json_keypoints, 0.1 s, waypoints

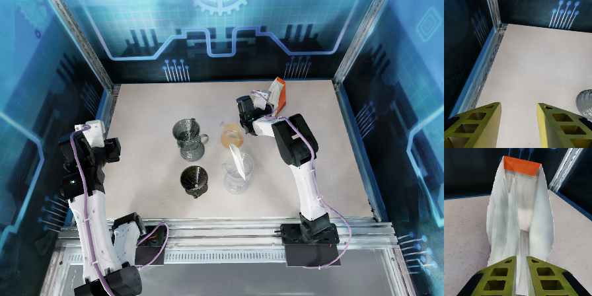R 542 -212 75, 72 -62 -33, -55 -79 28, 8. L 249 372 268, 81 15 -57, 17 -98 0, 35. Camera -157 -12 941, 49 2 -87, -1 -100 -2
{"right": {"points": [456.0, -138.2, 114.4, 550.0, -200.8, 71.5, 534.4, -223.1, 79.4]}, "left": {"points": [152.1, 354.7, 336.5, 253.9, 344.9, 268.0, 244.4, 399.2, 268.3]}}

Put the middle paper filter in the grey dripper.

{"right": {"points": [461.5, -147.0, 111.0, 555.9, -208.9, 67.7, 540.4, -231.3, 75.2]}, "left": {"points": [152.4, 354.7, 337.0, 254.6, 344.4, 269.0, 245.0, 399.6, 269.4]}}
